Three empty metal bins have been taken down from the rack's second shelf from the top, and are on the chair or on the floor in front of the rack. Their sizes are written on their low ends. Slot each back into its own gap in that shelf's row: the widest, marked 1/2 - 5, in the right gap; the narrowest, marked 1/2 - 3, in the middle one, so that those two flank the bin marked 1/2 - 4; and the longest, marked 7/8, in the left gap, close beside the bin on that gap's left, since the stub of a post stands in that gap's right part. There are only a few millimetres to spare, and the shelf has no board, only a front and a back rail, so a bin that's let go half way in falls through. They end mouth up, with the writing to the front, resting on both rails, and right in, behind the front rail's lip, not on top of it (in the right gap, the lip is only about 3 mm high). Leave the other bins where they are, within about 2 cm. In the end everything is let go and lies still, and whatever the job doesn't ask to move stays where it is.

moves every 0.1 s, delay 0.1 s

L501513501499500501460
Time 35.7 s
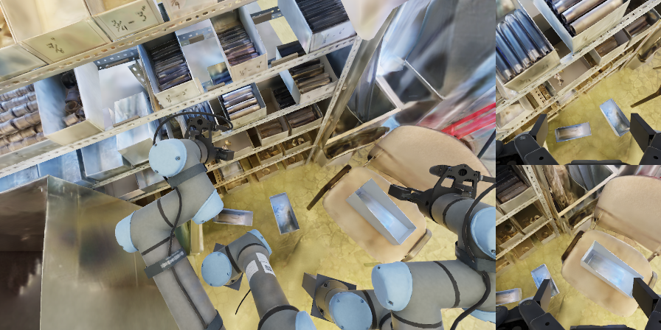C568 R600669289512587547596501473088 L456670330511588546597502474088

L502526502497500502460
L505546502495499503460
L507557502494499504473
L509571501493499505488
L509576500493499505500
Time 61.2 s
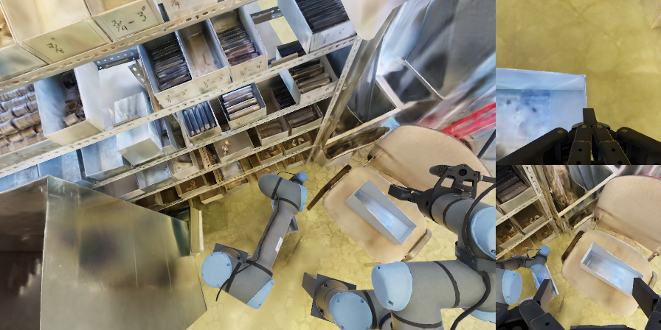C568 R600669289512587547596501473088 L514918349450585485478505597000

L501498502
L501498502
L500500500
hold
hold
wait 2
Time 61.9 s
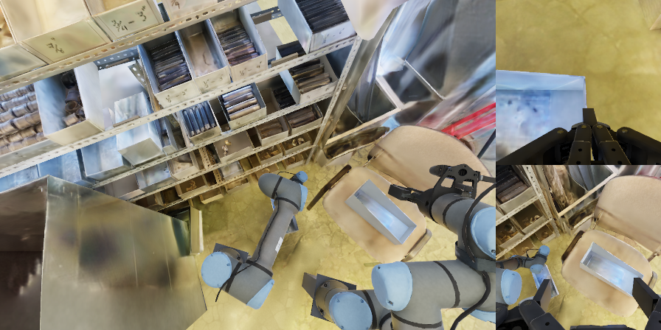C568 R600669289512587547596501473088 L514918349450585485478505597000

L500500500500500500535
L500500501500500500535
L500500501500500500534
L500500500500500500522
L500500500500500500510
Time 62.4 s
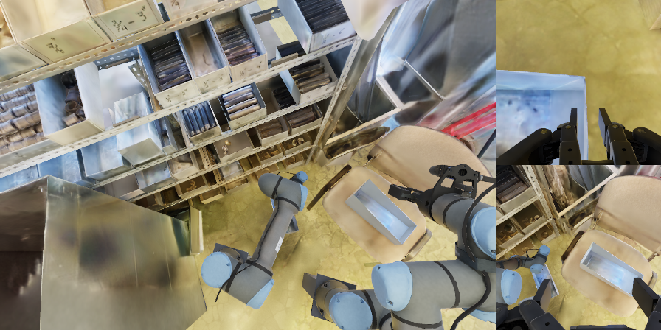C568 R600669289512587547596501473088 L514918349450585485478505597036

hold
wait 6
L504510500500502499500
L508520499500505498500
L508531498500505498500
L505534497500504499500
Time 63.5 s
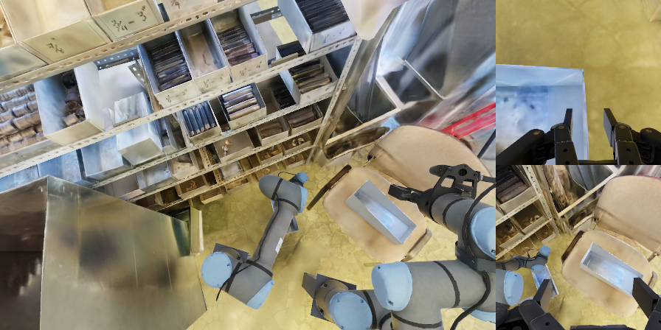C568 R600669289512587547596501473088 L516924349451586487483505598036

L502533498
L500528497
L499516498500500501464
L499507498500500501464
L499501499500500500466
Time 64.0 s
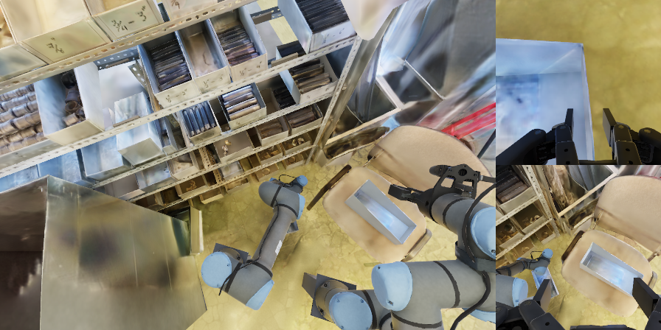C568 R600669289512587547596501473088 L517934349451586488484504599019

L499501498500500500481
L499501498500500500495
hold
hold
hold
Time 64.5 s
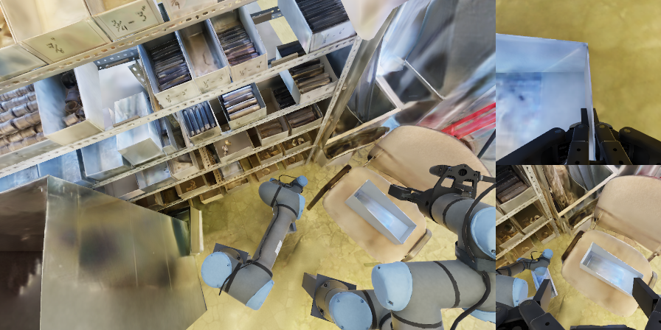C568 R600669289512587547596501473088 L517934349451586488484504599004

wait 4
L500494500
L500488500
L500483501
L501482503
L501488502
L501494502
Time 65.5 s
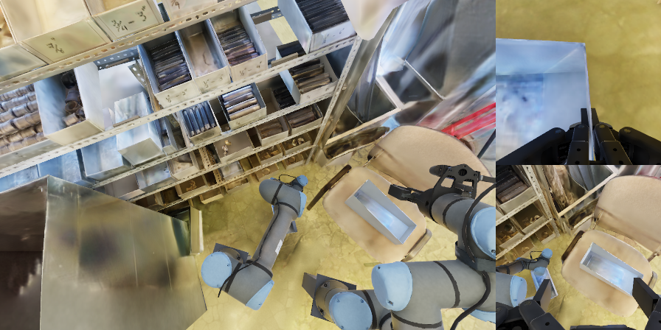C568 R600669289512587547596501473088 L516929348451586488484505599004

L501498502
L501498502
L501498501
L501498501
hold
hold
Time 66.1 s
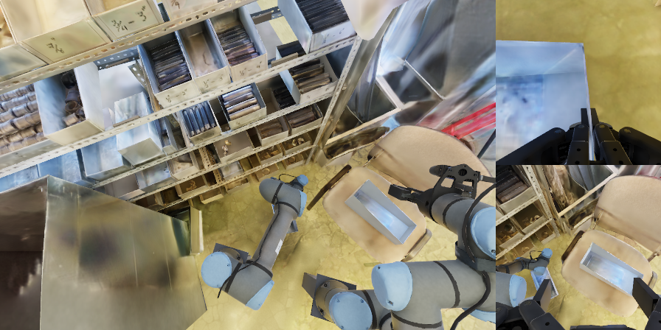C568 R600669289512587547596501473088 L516928349451586488484504599004

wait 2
L502488500498503500496
L503476499496505499496
L505459498493509499496
L506450497492511499496
L507436494490515498496
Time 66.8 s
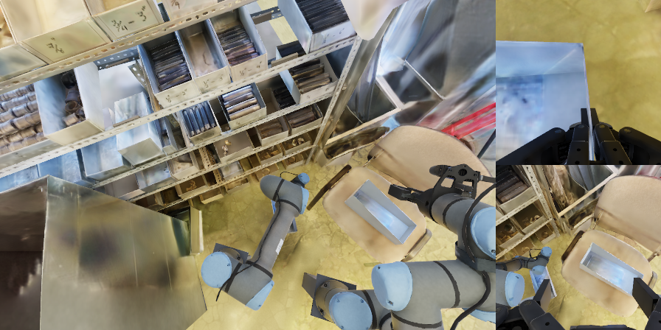C568 R600669289512587547596501473088 L518916348450586486493512599004

L507429491490516498496
L507423488490517497496
L507422488491517497496
L506421487491518497496
L507422487492518497496
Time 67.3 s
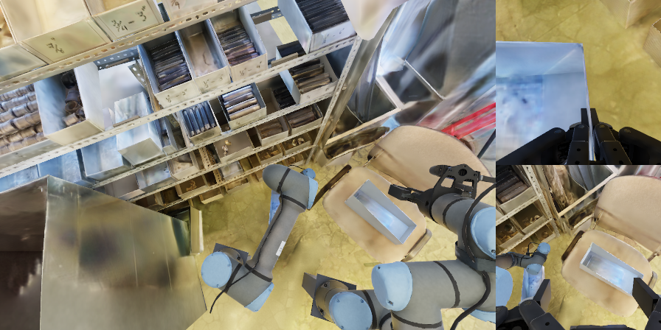C568 R600669289512587547596501473088 L521881343450585486520527594004

L508422487494519497496
L509422487495519497496
L510422488495520497496
L511423488495519497496
L511423487496520496496
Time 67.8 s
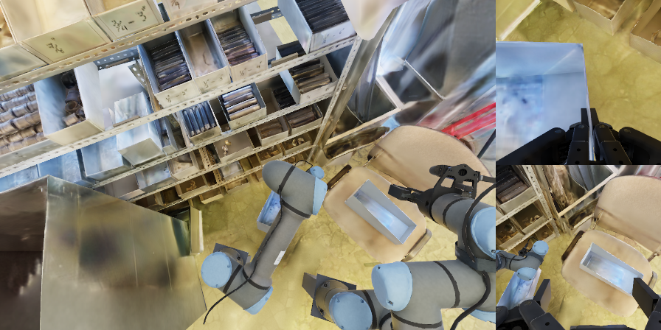C568 R600669289512587547596501473088 L525845336451587493549534580004

L512422487497520496496
L512422487497521496496
L512422487497521497496
L511423485497521497496
L511423485498521497496
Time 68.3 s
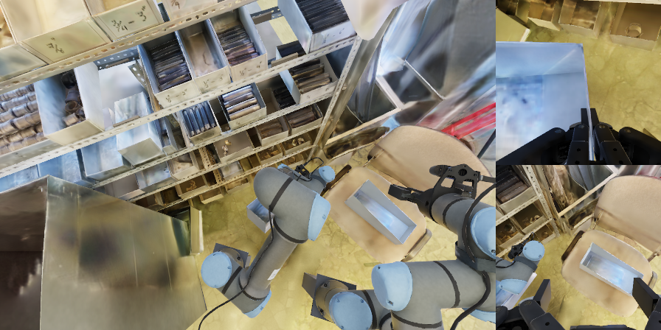C568 R600669289512587547596501473088 L530809330456589504574534558004

L510423484498521497496
L509423484498521496496
L507423484497521496496
L507423484497521496496
L507423484498521495496
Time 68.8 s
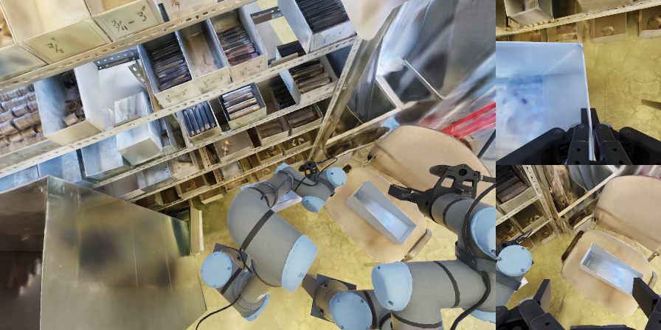C568 R600669289512587547596501473088 L534774322464592514591531529004

L508423484499521495496
L507423484500521494496
L508423483500522494496
L509422484502522493496
L509423483502522494496
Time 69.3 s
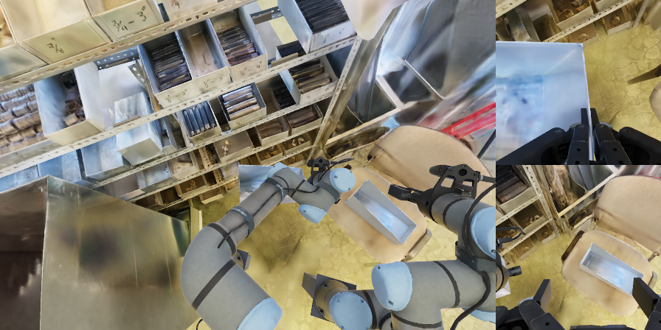C568 R600669289512587547596501473088 L538738314480595523597522496004

L510422484504523494496
L510423483504523494496
L511423483505524494496
L511422483505524494496
L510421485505526495496
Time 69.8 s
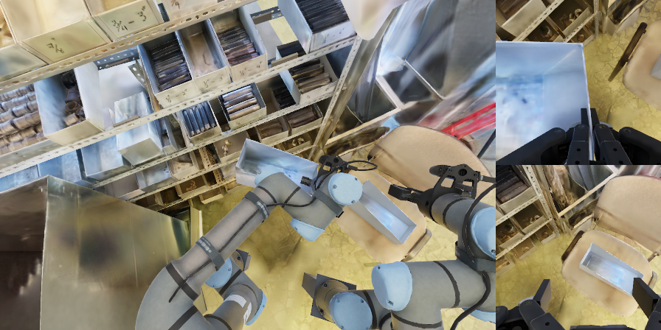C568 R600669289512587547596501473088 L542703306500594533591514461004

L509421486505526495496
L508421490505527496496
L508421494506527496496
L507420502505528497496
L505420508505528498496
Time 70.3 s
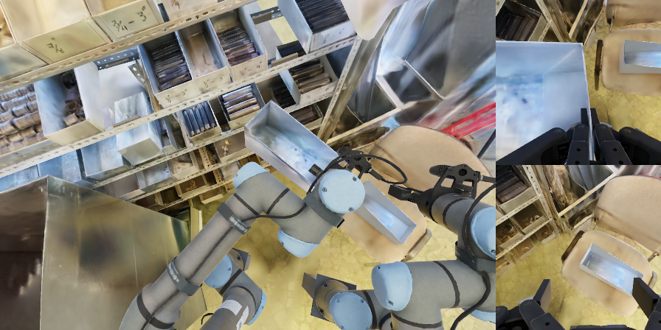C568 R600669289512587547596501473088 L546666301521591536567513427004

L502424518504526498496
L501430524503524498496
L499441528502520497496
L498450527503518498496
L496465522503513498496
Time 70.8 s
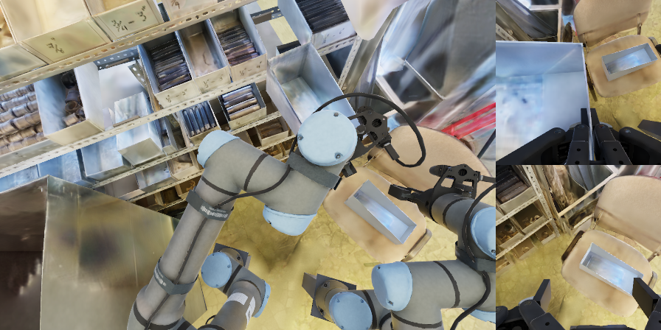C568 R600669289512587547596501473088 L546636311537588529537515408004

L497472517502510498496
L498487509501504499496
L500494505
hold
hold
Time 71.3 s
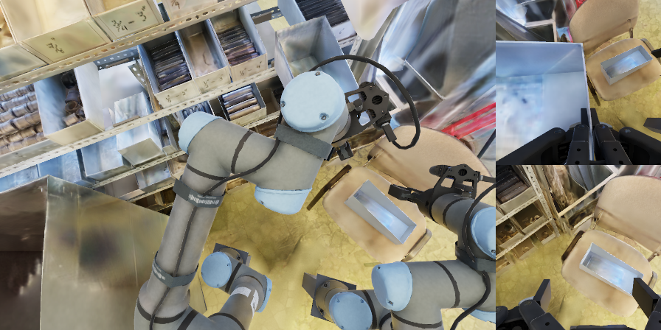C568 R600669289512587547596501473088 L545629315540587528529516406004

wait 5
L496499508502500500496
L491499515504500500496
L489499523503500500496
L490500524
L490500529
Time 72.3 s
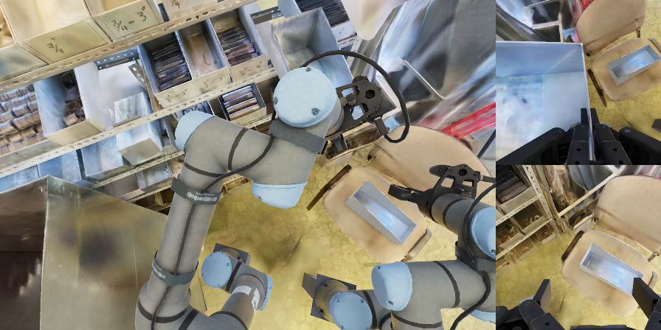C568 R600669289512587547596501473088 L542629322540586531530519406004

L488501532
L485501541
L483502548
L481502553
L480502553
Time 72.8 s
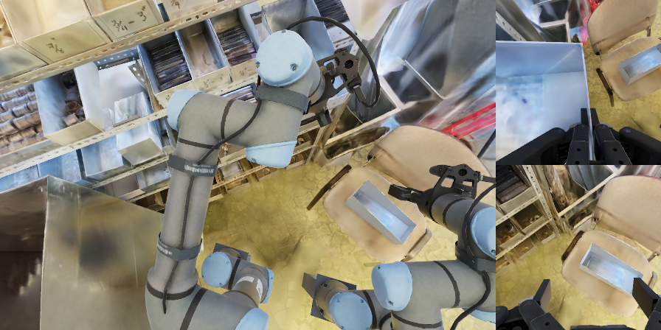C568 R600669289512587547596501473088 L536629342540586531530519406004

L480501553
L480502553
L481502554
L481502554
L481502553502500501496
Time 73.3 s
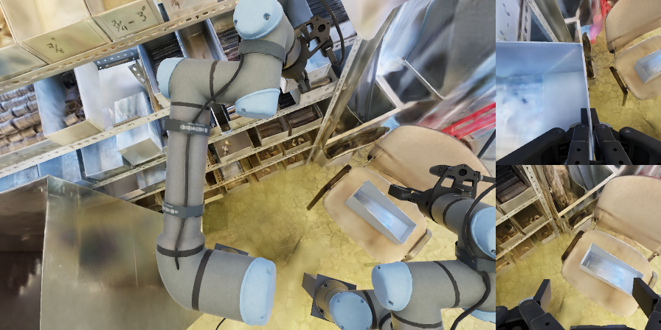C568 R600669289512587547596501473088 L527630367540586531530519406004

L481502552504500502496
L484502544507500503496
L486501537508500503496
L490501527508500503496
L491502524507500502496
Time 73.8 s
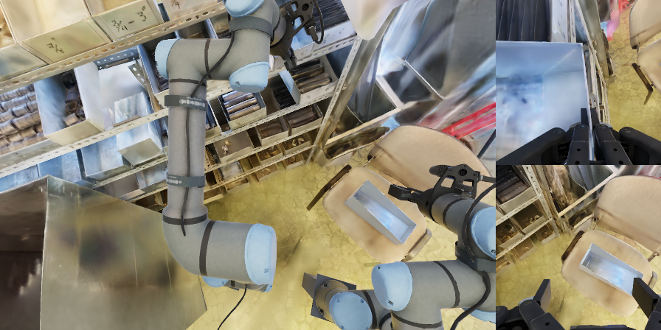C568 R600669289512587547596501473088 L520630386537584540529530409004

L495504514505500502496
L497506507503500501496
L500505501
hold
hold
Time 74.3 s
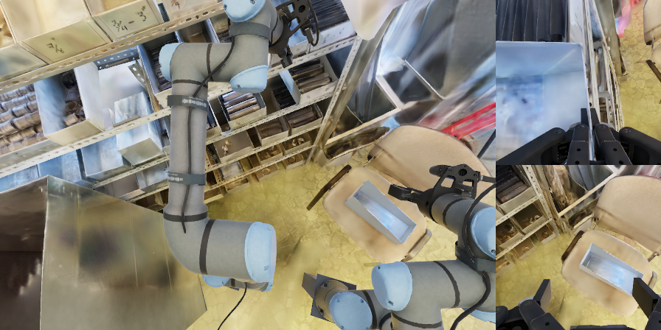C568 R600669289512587547596501473088 L519632390536583544528535411004

hold
hold
L500498500501500500514
L499498502502500501507
L500498500501500501507
L501501497498500500500
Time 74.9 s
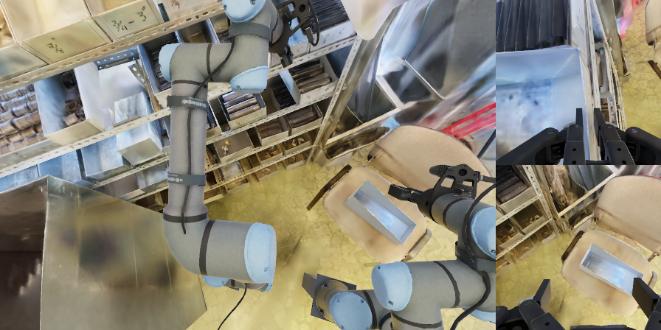C568 R600669289512587547596501473088 L519630391535582546528537412015

L500500500500500500495
L500500500
L496500504
L498500500
hold
